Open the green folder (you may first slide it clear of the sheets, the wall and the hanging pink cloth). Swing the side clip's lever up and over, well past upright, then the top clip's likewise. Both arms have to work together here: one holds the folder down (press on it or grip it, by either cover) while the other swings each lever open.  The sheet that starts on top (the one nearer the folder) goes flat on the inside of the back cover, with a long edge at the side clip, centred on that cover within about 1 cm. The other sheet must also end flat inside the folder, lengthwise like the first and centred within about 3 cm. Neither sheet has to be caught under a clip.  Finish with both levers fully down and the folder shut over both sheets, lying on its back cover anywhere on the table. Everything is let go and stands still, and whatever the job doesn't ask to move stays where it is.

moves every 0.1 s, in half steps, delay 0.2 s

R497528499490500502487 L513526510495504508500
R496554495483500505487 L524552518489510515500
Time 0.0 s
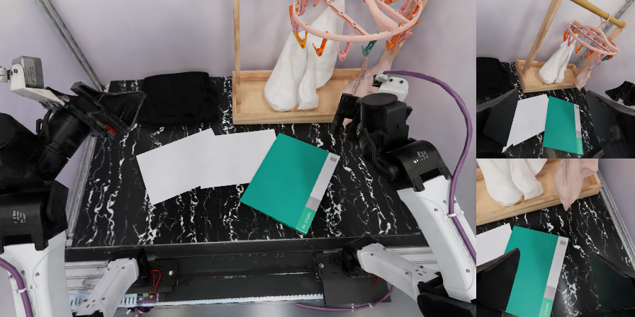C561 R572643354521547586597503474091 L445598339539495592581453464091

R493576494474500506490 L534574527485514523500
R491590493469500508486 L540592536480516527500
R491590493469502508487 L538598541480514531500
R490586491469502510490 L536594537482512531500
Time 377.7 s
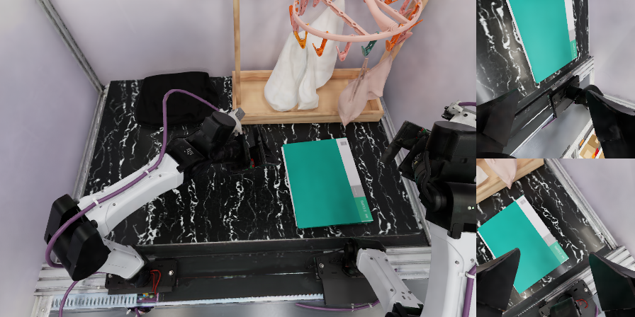C561 R598642327542558570585501447090 L515670339572559535567427486091

done
